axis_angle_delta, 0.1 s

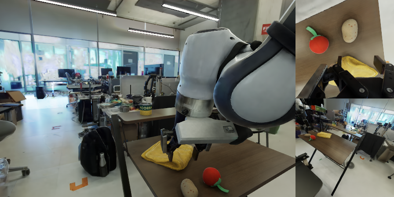R 587 290 98, 26 -10 -96, 32 95 -1, 71. Camera 275 550 345, 90 -41 -17, -41 -91 2

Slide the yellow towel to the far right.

position: 2.9 -2.1 1.8; rotation: 0.21 0.74 0.64 8.4; gripper: 8.1
